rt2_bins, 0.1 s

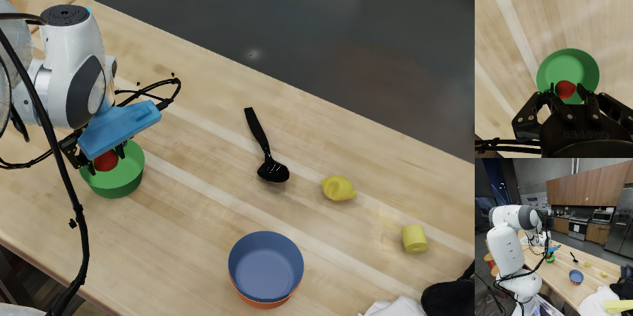R 429 118 29, 0 0 -100, -87 48 0, 59. Camera -100 -360 897, 57 23 -79, 38 -93 0

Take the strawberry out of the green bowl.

0 128 128 128 128 128 128 85
